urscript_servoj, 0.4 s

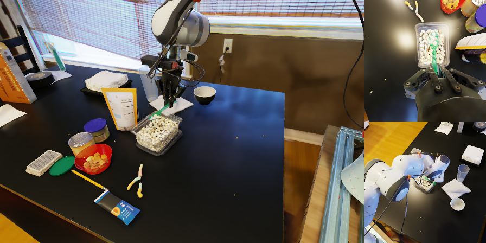R joints -8 34 6 -104 18 136 73, 644 23 131, -1 27 -96, 100 2 0, 17. Camera 201 499 515, 50 -63 -59, -80 -60 -5
servoj([-0.1351, 0.5978, 0.1045, -1.8211, 0.3167, 2.3712, 1.2775])
rq_move(205)

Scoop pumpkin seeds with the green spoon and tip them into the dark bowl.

servoj([-0.1393, 0.5988, 0.1007, -1.8164, 0.3202, 2.3709, 1.2775])
rq_move(254)
